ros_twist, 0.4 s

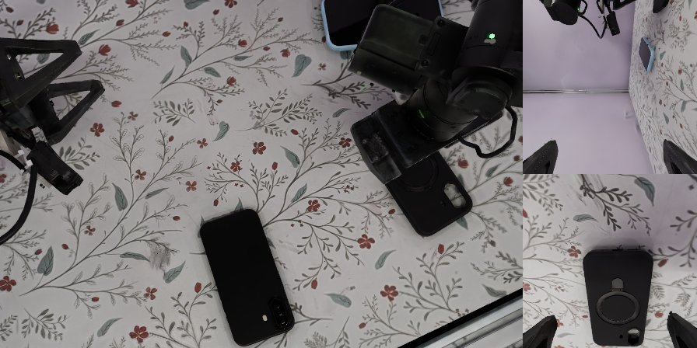R 255 -161 63, 5 5 -100, 9 -100 -4, 94. L 446 135 135, 2 -100 1, 1 0 -100, 93. Camera 126 83 746, 23 -11 -97, -42 -91 1

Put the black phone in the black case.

right_twist: {linear: {x: 0.000, y: 0.000, z: -0.002}, angular: {x: 0.00, y: 0.00, z: -0.01}}
right_gripper: {position: 0.095}
left_twist: {linear: {x: 0.000, y: 0.000, z: 0.000}, angular: {x: 0.00, y: 0.00, z: 0.00}}
left_gripper: {position: 0.095}
